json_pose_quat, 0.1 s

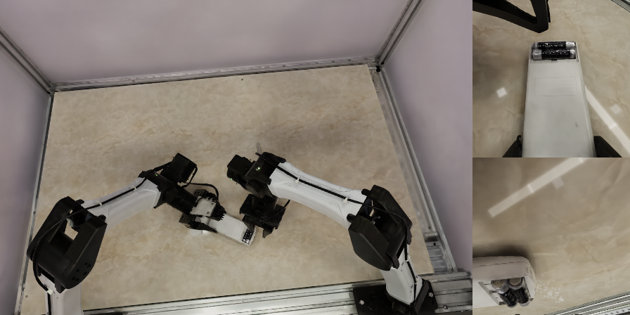R 196 -71 54, -42 13 -90, -50 -86 11, 30. L 242 40 18, -40 -69 -60, -87 49 1, 53. Camera 53 -12 896, 39 -2 -92, -9 -100 -2
{"right": {"position": [0.196, -0.071, 0.054], "rotation": [0.005, -0.938, 0.263, 0.225], "gripper": 0.030}, "left": {"position": [0.242, 0.040, 0.018], "rotation": [0.390, 0.451, -0.771, 0.222], "gripper": 0.053}}

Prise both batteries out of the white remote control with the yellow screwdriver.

{"right": {"position": [0.209, -0.046, 0.059], "rotation": [0.086, -0.947, 0.242, 0.194], "gripper": 0.029}, "left": {"gripper": 0.040}}
